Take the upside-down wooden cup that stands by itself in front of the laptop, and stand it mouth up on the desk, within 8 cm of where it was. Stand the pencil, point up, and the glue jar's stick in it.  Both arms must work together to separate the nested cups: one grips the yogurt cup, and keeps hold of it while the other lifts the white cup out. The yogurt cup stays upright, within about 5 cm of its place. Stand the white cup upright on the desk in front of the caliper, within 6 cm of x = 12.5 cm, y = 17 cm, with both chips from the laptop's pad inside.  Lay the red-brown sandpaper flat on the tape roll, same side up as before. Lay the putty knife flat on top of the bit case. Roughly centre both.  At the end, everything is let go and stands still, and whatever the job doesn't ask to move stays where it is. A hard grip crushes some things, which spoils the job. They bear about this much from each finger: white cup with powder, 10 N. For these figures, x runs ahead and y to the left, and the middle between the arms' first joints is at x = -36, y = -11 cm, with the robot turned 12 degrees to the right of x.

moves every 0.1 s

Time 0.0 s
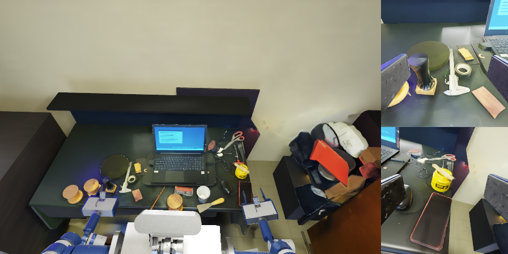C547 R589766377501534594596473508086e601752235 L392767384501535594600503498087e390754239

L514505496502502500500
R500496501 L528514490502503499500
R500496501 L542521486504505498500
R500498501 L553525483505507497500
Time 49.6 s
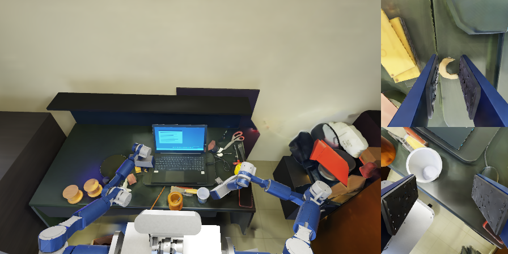C547 R539768380476591534581499558059e628704339 L428807435502599515600499492022e413722352

L499500500500500500493
L499500500500500500493
L500500500500500500493
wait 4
L499485498
L498470496500501500490
L486473472498505501490
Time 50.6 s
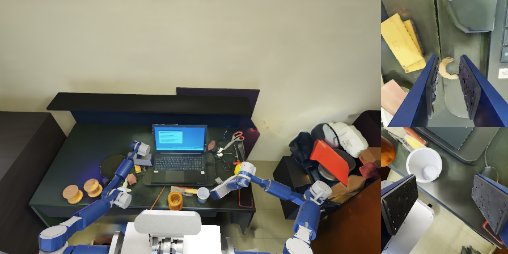C547 R539768380476591534581499558059e628704339 L426799432502599515600499490022e412727350

L475480450496508501490
L471483444495508501490
L471486441494508501490
L472483443496509501490
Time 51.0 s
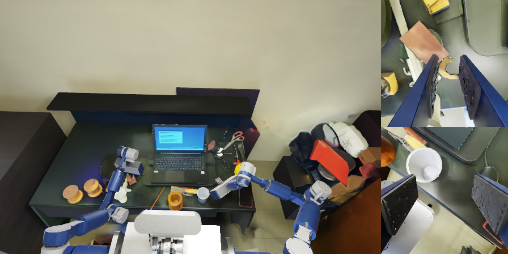C547 R539768380476591534581499558059e628704339 L413790409501600509597501477022e407742339

L472482444496509501490
L472483445496508501490
L473483446496508501490
L482497463497506500490
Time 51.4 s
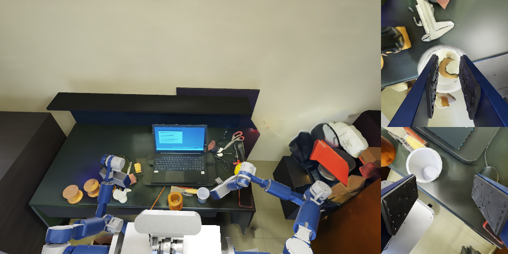C547 R539768380476591534581499558059e628704339 L401784387500600503594501465022e401750330

L490511480498503500490
L496508492
L499502498
hold
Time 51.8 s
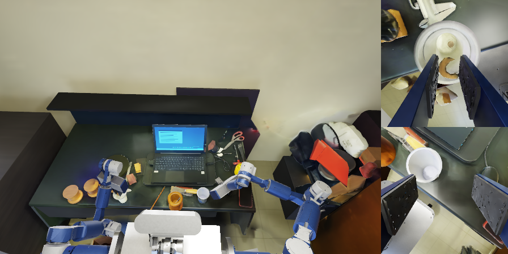C547 R539768380476591534581499558059e628704339 L399787383500600501593500464022e399753327

hold
L500509503
L499517506
L499522504
L500526501
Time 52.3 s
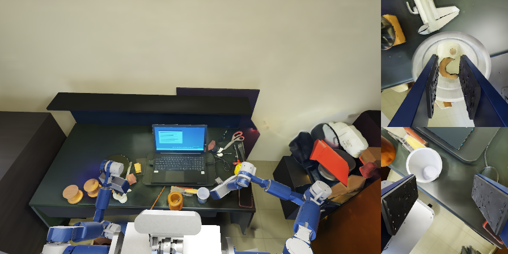C547 R539768380476591534581499558059e628704339 L399794385500600502593500464022e399754325

L500522500
L500517500
L500509500
L500502499
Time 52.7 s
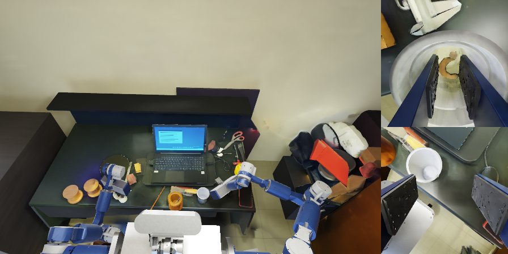C547 R539768380476591534581499558059e628704339 L399800385501600501593500463022e398756322

hold
hold
L500500500500500500514
L500500501500500500505
